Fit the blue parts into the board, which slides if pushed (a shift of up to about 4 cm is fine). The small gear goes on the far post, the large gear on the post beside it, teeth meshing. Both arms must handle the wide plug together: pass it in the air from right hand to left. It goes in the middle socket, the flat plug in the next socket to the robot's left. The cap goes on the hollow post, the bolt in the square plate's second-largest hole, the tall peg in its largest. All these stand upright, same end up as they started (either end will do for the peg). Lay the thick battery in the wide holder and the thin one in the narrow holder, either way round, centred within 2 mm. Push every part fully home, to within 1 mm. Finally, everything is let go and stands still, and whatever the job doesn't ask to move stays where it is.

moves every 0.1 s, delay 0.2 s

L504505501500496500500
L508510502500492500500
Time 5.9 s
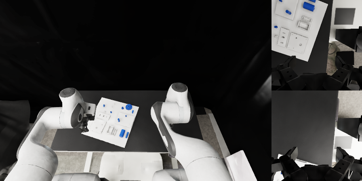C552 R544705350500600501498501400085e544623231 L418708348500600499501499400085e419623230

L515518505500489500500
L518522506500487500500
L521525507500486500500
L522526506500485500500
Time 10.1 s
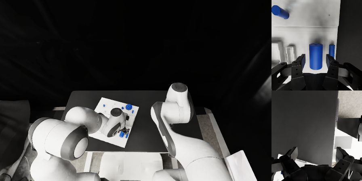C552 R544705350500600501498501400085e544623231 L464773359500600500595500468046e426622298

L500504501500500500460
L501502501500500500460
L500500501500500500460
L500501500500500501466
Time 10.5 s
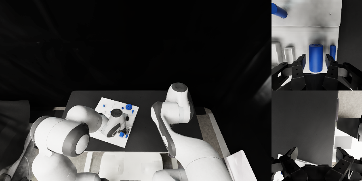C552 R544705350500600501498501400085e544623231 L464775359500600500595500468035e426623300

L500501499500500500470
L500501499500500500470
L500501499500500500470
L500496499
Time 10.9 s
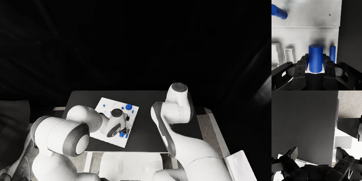C552 R544705350500600501498501400085e544623231 L464775359500600501595500468030e426622299

L500492499
L491487502
L482485505
L472488508
L470490508
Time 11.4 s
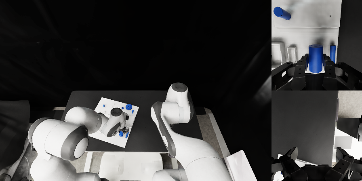C552 R544705350500600501498501400085e544623231 L461771361500600501595501468030e425621296

L471493508
L474494507
L481496505
L485498504
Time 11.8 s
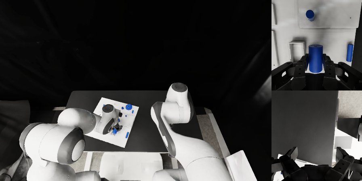C552 R544705350500600501498501400085e544623231 L448768365500600501595501468030e423619292

L487498504
L488499504
L491499503
L493499502
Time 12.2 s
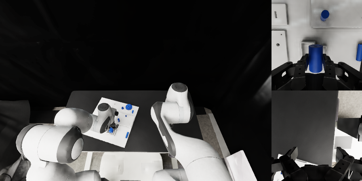C552 R544705350500600501498501400085e544623231 L442767367500600501595501468030e422619292

L496499501
L496501502
L496503502
L494504502
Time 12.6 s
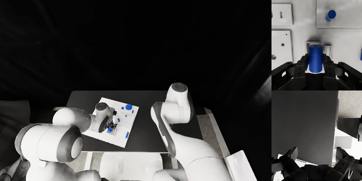C552 R544705350500600501498501400085e544623231 L440767367500600501595501468030e421619292

L495504502
L498501502
L500500501
hold
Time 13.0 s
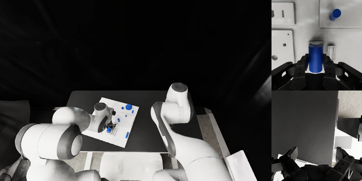C552 R544705350500600501498501400085e544623231 L439769368500600500595500468030e420620293

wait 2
L500502500
L500503500
L500505501
L500505501
